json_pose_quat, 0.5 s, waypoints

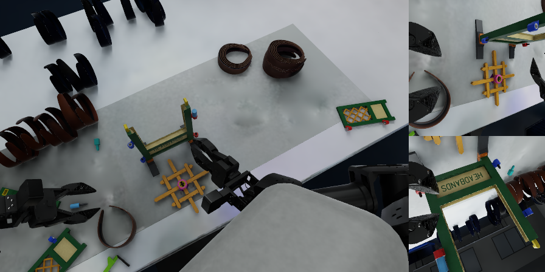R 421 -71 134, 92 28 -27, 37 -37 85, 32. L 396 266 131, -7 -67 -74, -100 6 4, 51. Camera 165 21 872, 34 -17 -93, -44 -90 0
{"right": {"position": [0.421, -0.071, 0.134], "rotation": [0.235, 0.614, 0.510, 0.554], "gripper": 0.032}, "left": {"position": [0.396, 0.266, 0.131], "rotation": [0.276, 0.644, -0.674, 0.234], "gripper": 0.051}}

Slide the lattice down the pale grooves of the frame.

{"right": {"position": [0.436, -0.147, 0.167], "rotation": [-0.050, 0.642, 0.495, 0.583], "gripper": 0.033}, "left": {"position": [0.340, 0.125, 0.126], "rotation": [0.186, 0.803, -0.510, 0.246]}}
